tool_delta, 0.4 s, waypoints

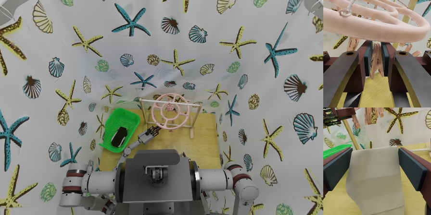R 146 1307 342, -34 4 94, 91 26 32, 64. L 1 1205 535, 78 4 62, 62 -21 -76, 12. Camera 1450, 1 86 51, 100 -1 0

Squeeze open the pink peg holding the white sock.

R524570370466494491495 L500500500500500500488
